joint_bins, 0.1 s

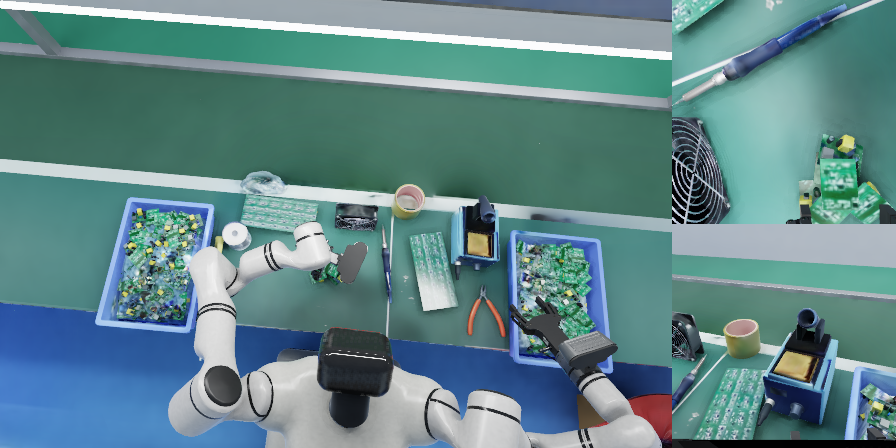R joints -18 102 -22 -99 -93 -108 120, 235 -424 177, 75 30 -59, 36 -93 -1, 62. L joints -59 -102 114 94 125 105 -137, 318 80 73, 9 -5 -99, -94 33 -10, 62. Camera 79 38 1166, 31 2 -95, 9 -100 1

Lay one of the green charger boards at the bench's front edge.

128 128 128 128 128 128 128 255 130 126 130 125 131 125 129 255
